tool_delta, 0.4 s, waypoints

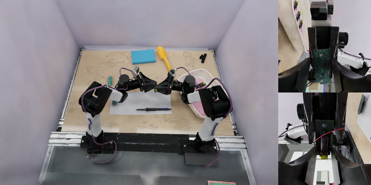R 91 797 462, -98 0 21, 0 100 -3, 29. L 76 802 491, 95 2 31, 1 -100 4, 43. Camera 977, -2 88 48, 100 2 0

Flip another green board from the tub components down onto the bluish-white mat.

R500501500500500501485 L500502500500500500467
